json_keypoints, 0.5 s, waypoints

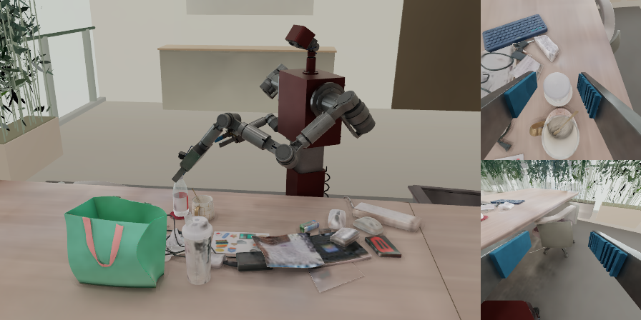R 291 -385 130, 94 1 -34, 1 -100 -1, 74. L 606 92 172, 51 -35 -78, -57 -82 0, 53. Camera 951 1740 846, -32 -88 -34, -94 34 0
{"right": {"points": [178.4, -386.4, 171.0, 291.0, -338.5, 130.5, 291.5, -432.5, 130.0]}, "left": {"points": [544.7, 134.4, 266.4, 585.5, 62.4, 172.3, 626.6, 122.3, 172.3]}}

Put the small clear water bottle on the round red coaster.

{"right": {"points": [178.4, -386.4, 170.9, 291.1, -338.5, 130.7, 291.7, -432.5, 130.2]}, "left": {"points": [527.0, 146.5, 299.2, 561.3, 66.4, 204.3, 614.4, 143.9, 204.5]}}
